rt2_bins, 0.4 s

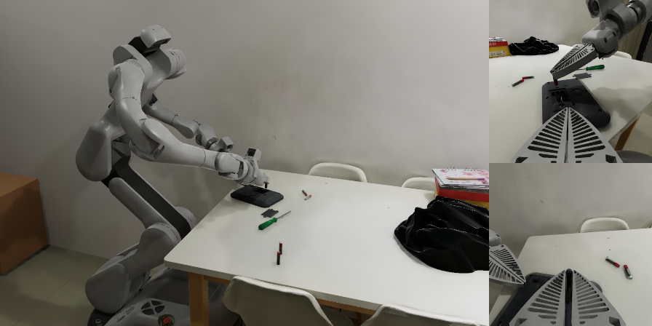R 414 133 73, 11 87 -48, 99 -14 -1, 9. L 312 168 36, 76 -51 -41, -56 -83 -1, 0. Camera 967 -1675 838, -32 89 -34, 94 34 0

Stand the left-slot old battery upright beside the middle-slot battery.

0 137 85 127 89 133 126 255 128 128 128 128 129 128 255
